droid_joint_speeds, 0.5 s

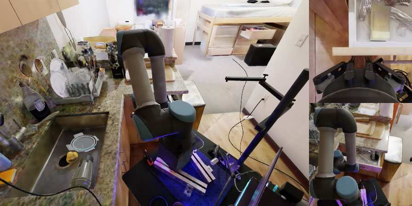R joints -204 -34 143 -213 -93 11, 391 -42 67, 18 -14 -97, -58 -81 1, 30. Camera -254 386 882, 57 -51 -64, -67 -75 0

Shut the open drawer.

[-0.02, 0.03, -0.07, -0.05, -0.01, -0.02, 0.65]
